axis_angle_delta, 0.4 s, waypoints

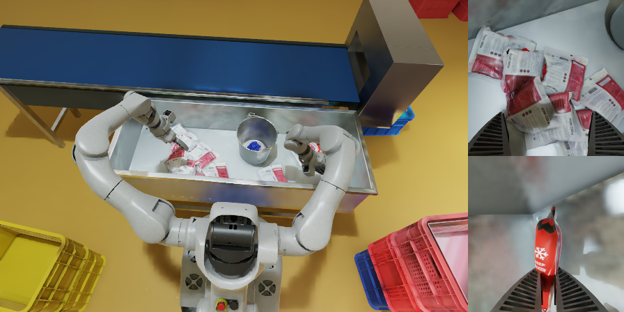R 463 -461 128, -5 -69 -72, 18 71 -69, 18. L 516 330 206, 18 -18 -97, -36 -93 11, 118. Camera -193 -10 1285, 53 3 -85, 8 -100 1

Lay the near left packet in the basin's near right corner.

right position: -0.1 -0.7 -4.2; rotation: -0.86 0.48 -0.20 0.4; gripper: 0.0
left position: 1.0 1.0 -2.8; rotation: -0.27 0.33 0.90 3.9; gripper: 12.0
